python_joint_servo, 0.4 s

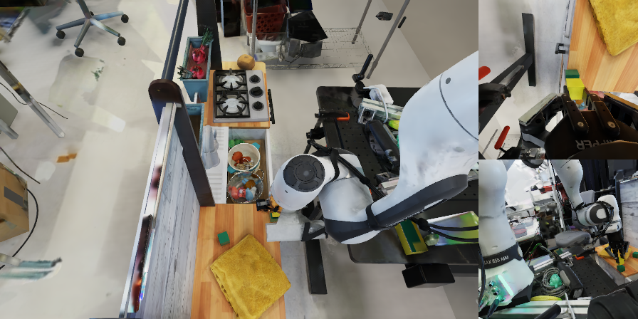R joints 49 53 -22 -119 23 162 95, 494 171 71, 2 -20 -98, 99 13 -1, 30. Camera 589 478 815, 3 -54 -84, -100 -5 0
arm.servo_j([0.861, 0.922, -0.383, -2.080, 0.402, 2.827, 1.655])
arm.gripper.move(0.030)

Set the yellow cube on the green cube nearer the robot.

arm.servo_j([0.849, 0.963, -0.371, -2.048, 0.404, 2.841, 1.661])
arm.gripper.move(0.000)
